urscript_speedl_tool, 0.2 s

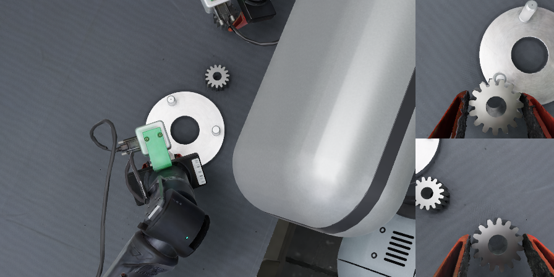R 31 889 364, -42 89 -17, -38 0 93, 42. L -71 889 110, -14 89 44, 95 0 31, 42. Camera 960, 0 99 17, 100 0 0

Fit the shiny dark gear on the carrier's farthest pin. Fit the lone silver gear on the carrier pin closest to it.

speedl(in_tool([0.000, 0.000, 0.000, 0.00, 0.00, 0.00]), a=5) # right
rq_move(171) # right
speedl(in_tool([0.011, 0.001, 0.006, 0.00, 0.00, 0.00]), a=5) # left
rq_move(173) # left
